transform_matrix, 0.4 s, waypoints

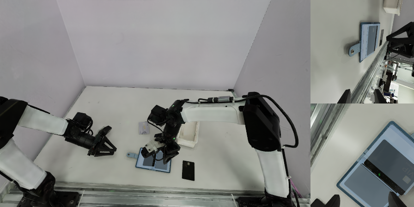R 171 -12 66, -23 22 -95, 84 53 -8, 58. L 191 207 65, -8 -88 -47, -3 -47 88, 30. Camera -183 19 664, 76 0 -65, 2 -100 2
right matrix: -0.489 0.842 -0.229 0.171 0.816 0.534 0.221 -0.012 0.309 -0.079 -0.948 0.066; gripper: 0.058
left matrix: 0.996 -0.035 -0.082 0.191 -0.089 -0.473 -0.877 0.207 -0.008 0.881 -0.474 0.065; gripper: 0.030

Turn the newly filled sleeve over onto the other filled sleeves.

right matrix: -0.659 0.728 -0.189 0.174 0.717 0.684 0.134 -0.007 0.227 -0.047 -0.973 0.065; gripper: 0.064
left matrix: 0.996 -0.034 -0.083 0.191 -0.089 -0.472 -0.877 0.207 -0.009 0.881 -0.473 0.065
